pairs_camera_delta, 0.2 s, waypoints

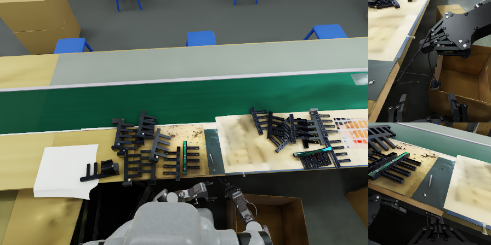R 233 333 1120, -32 -58 75, 91 -42 6, 2. L 158 377 1155, 89 1 45, 23 85 -47, 70. Camera 1203, -2 -48 -87

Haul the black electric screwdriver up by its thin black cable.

R: position x=-14 y=-6 z=-9 rotation rx=+0.6 ry=-0.4 rz=+0.0 grip=-2 | L: position x=+11 y=+0 z=+6 rotation rx=-0.1 ry=-0.4 rz=+0.2
